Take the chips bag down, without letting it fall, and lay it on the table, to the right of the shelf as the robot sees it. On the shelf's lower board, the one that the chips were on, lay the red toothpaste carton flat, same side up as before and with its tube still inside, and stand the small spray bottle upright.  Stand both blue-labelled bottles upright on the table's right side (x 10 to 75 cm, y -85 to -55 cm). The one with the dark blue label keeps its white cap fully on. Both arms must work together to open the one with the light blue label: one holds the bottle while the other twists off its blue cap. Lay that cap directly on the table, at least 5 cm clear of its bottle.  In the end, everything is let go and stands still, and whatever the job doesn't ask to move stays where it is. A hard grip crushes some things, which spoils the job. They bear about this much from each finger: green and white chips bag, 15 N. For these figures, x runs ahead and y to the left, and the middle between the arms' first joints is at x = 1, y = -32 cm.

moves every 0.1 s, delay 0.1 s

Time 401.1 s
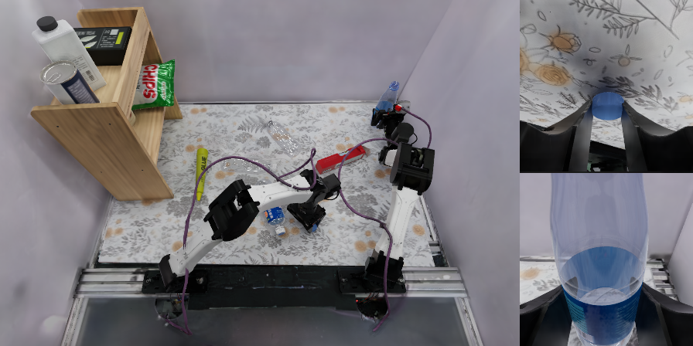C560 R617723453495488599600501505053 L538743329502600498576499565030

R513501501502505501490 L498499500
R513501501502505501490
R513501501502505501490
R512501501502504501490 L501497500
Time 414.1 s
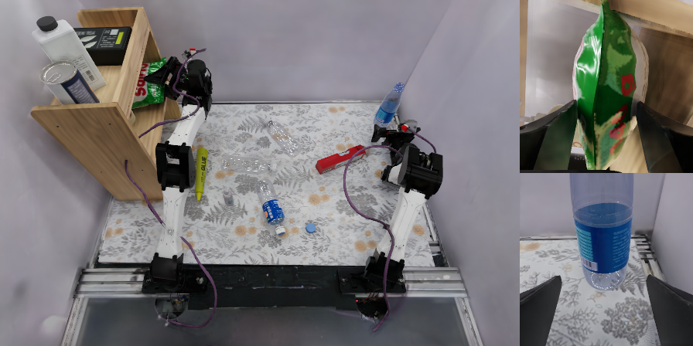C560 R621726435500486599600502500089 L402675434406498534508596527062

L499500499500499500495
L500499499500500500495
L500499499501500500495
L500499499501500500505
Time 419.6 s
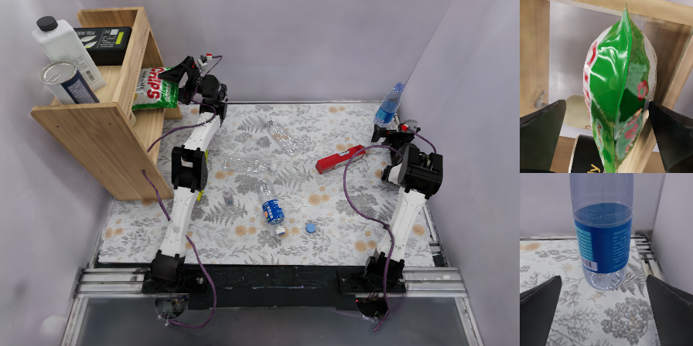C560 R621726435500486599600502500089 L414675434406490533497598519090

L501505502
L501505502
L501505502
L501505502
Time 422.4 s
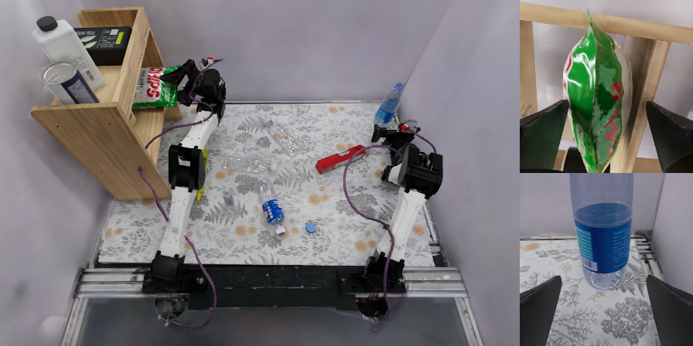C560 R621726435500486599600502500089 L413681438408496539501599514085

L485483492505497498500
L485483492505496498500
L485483492505496498500
L485483491505496498500
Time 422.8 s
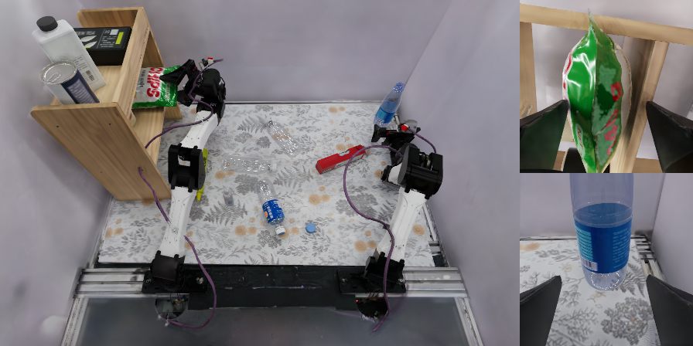C560 R621726435500486599600502500089 L413681438408496539501599514085

L485483491505496498500
L486483492505496498500
L487485492504497499500
L487487493503497499500
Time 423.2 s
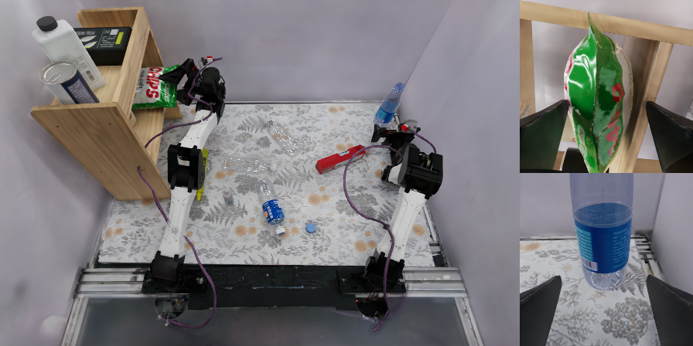C560 R621726435500486599600502500089 L412680438408496539503599516085

L488489493502497500500
L489493495501497500500
L493500497
L512508502
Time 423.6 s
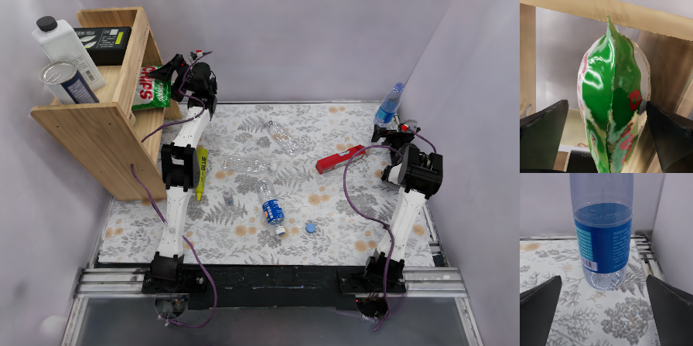C560 R621726435500486599600502500089 L403675435406496533503598521085

L526511506497504501500
L528512507497505501500
L521511506497504500500
L508511505
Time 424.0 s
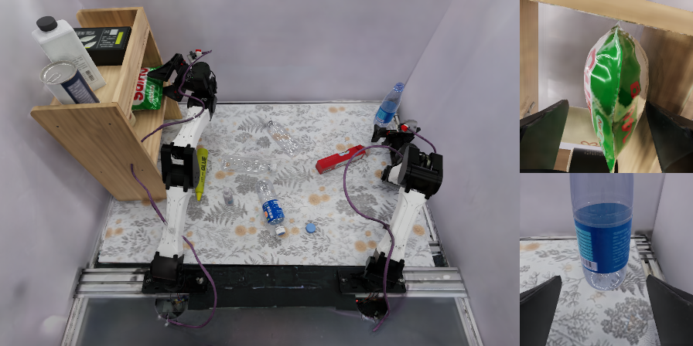C560 R621726435500486599600502500089 L407674435406495535503598520085

L497509503
L490508502
L491507502
L494506502
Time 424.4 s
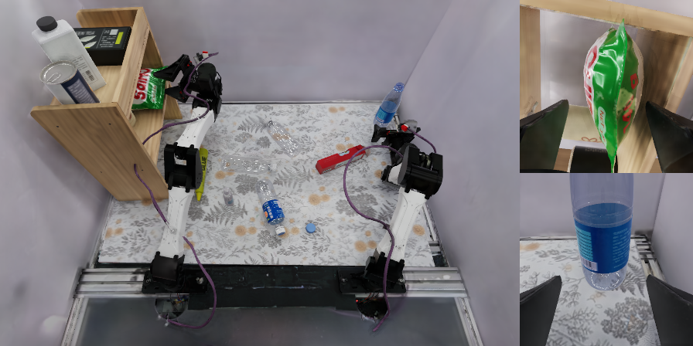C560 R621726435500486599600502500089 L410675436407496536503598518085

L499505502
L502504502
L503501501
L503499501
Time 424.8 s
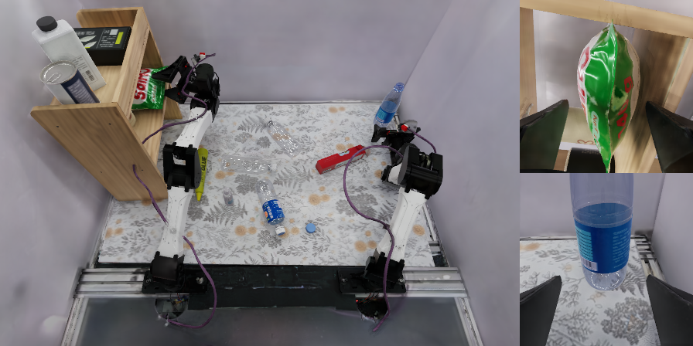C560 R621726435500486599600502500089 L408677436407497535503598517085

L503498500
L503498500
L502499500
L501499500
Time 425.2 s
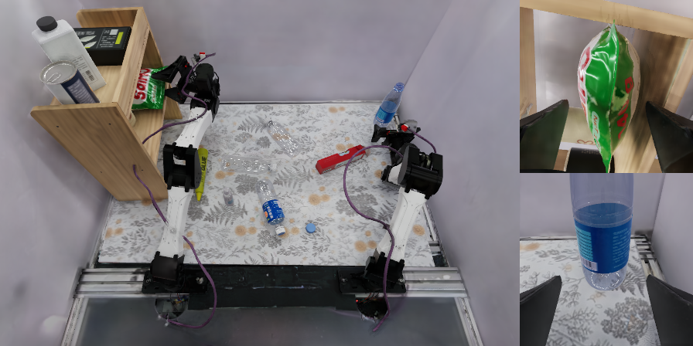C560 R621726435500486599600502500089 L408677436407497535503598518085

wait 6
L502499499
L504499498501499500500
L510498496
L516497493501499500500
L529497490501502500500
L539498488500504500500
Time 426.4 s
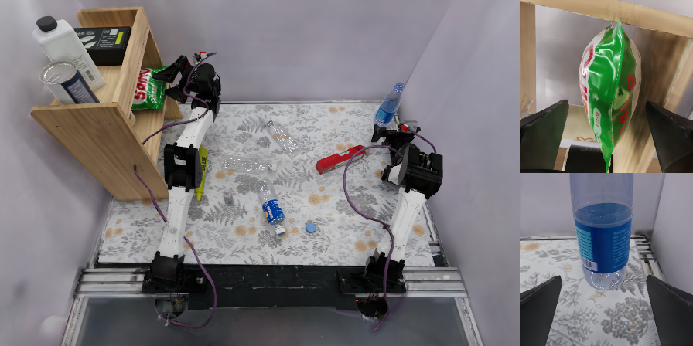C560 R621726435500486599600502500089 L410677435407496535504598520085

L547498483494510501500
L551490478492515502500
L549487470483523503500
L547485467478528503500
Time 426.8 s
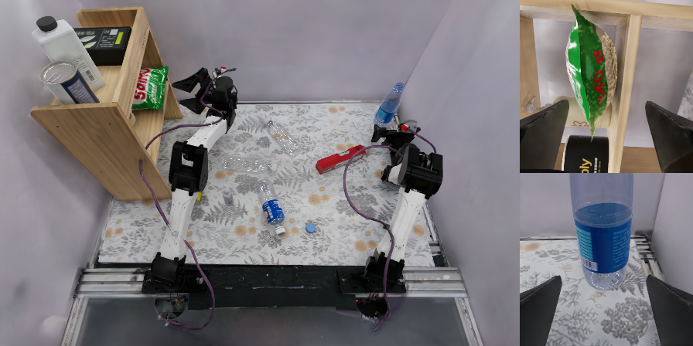C560 R621726435500486599600502500089 L425685432411499546502600506084

L544492464470532504500
L544502463465534505500
L544517458461533507500
L545526453459532508500
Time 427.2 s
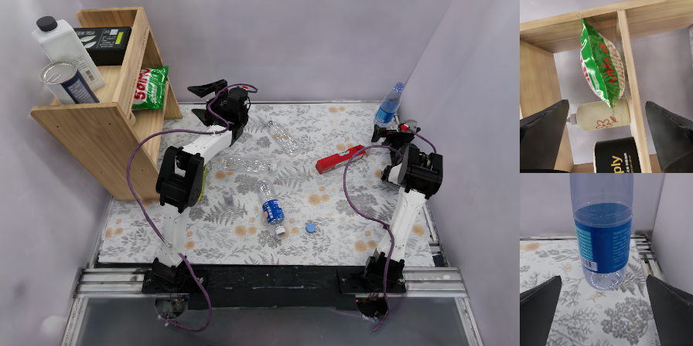C560 R621726435500486599600502500089 L440682421430512570495598478084

L548532445460530509500
L550533438462528510500
L550534432464527510500
L549535429465526511500
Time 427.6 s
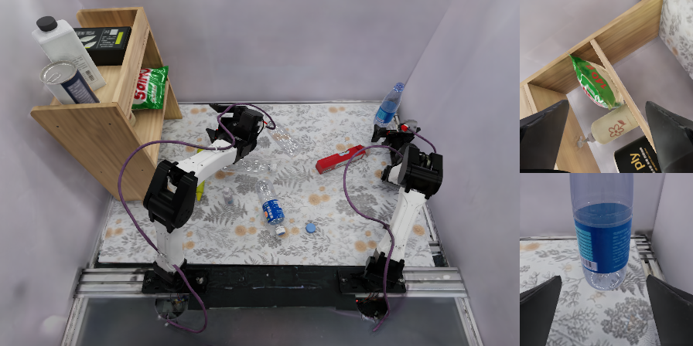C560 R621726435500486599600502500089 L457691405452535580475582449084

L545536427464526512500
L542537426464526513500
L538537425464527513500
L536537424464528514500
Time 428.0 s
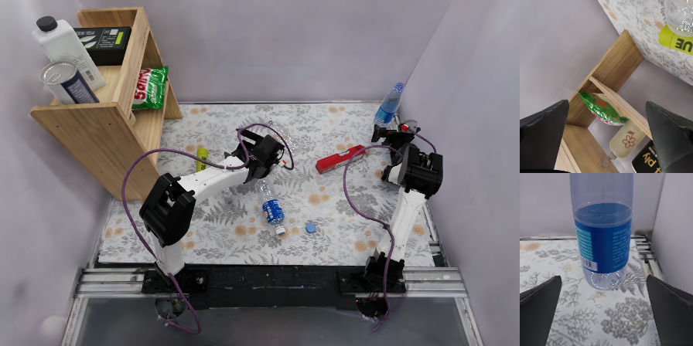C560 R621726435500486599600502500089 L476700385471557577451560437084

L534536423465528514500
L533535423466528514500
L532534423468527515500
L532533424469527515500
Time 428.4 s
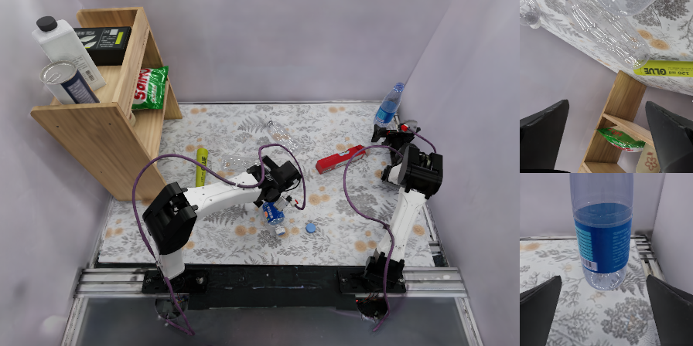C560 R621726435500486599600502500089 L491711363486577562428535440084

L531532429472526515500
L532531435474525515500
L527527447479521514500
L521522456483517512500
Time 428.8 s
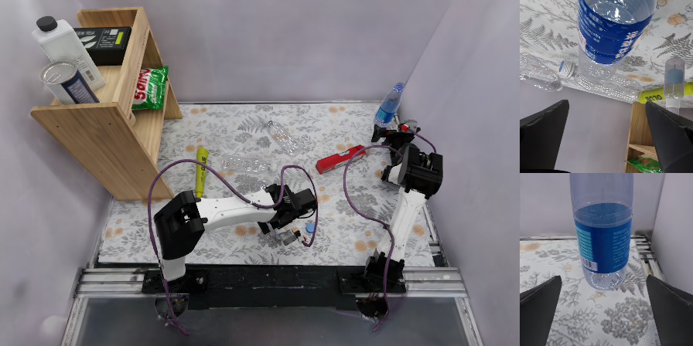C560 R621726435500486599600502500089 L504720342492589544412514455084

L512514470489512509500
L506508481493508508500
L499503490496505507500
L497501496497504506500
